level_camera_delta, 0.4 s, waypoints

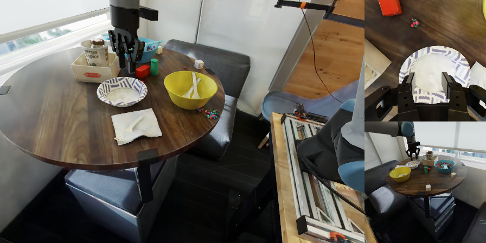R -146 254 524, -5 100 -8, 78 -1 -63, 39. Camera 357, 7 67 74, 99 -11 0

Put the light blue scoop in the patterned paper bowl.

R500482705508539493501
